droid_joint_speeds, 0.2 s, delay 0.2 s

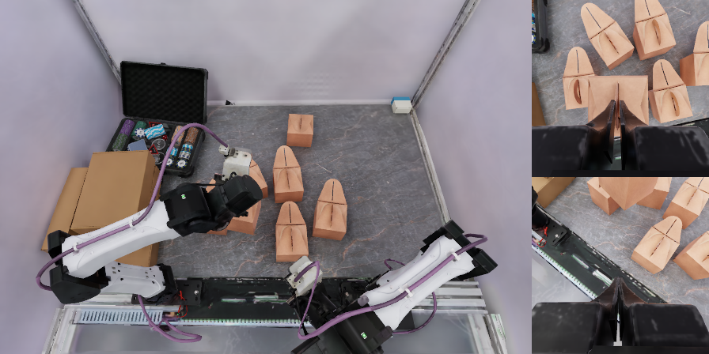R joints 123 75 68 -75 63 79, -8 -47 233, 71 55 -45, 62 -79 2, 0. L joints -66 73 78 -61 -39 -42, 197 82 266, 75 -15 -65, -20 -98 -1, 4. Camera -139 -8 952, 50 3 -87, 2 -100 -2

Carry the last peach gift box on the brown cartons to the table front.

[0.00, 0.00, 0.00, 0.00, 0.00, 0.00, 1.00, -0.25, -0.02, -0.48, 0.28, -0.08, -0.22, 1.00]
